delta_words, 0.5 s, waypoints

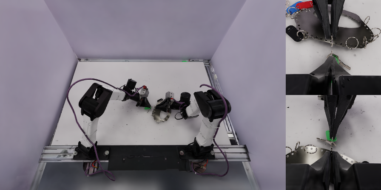R 101 812 397, -98 14 14, 14 3 99, 2. L 47 816 408, 92 29 -26, -24 -13 -96, 2. Camera 854, 0 86 52, 100 0 0

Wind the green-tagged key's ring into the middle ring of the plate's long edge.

R left 2 tipaway 0 close 2 L left 1 near 1 tipaway 0 close 2
